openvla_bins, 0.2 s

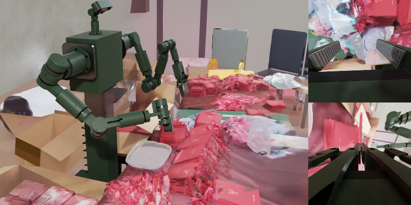R 94 113 1950, 13 7 99, -8 -99 8, 2. L 204 -51 2288, 27 94 23, -35 31 -88, 85. Camera 918, 0 -94 -34

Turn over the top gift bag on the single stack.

129 137 130 130 127 139 0 128 128 128 128 128 128 255
